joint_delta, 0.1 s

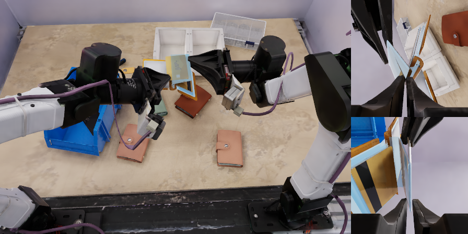R joints 9 104 42 64 -81 -87, 354 -80 200, -1 100 0, 2 0 100, 7. L joints -40 79 48 2 27 105, 295 -7 204, 30 -85 -43, -15 41 -90, 2. Camera -119 -15 702, 53 -2 -85, -4 -100 0

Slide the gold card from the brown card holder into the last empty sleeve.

R502498500498498499496 L498505500505500496498
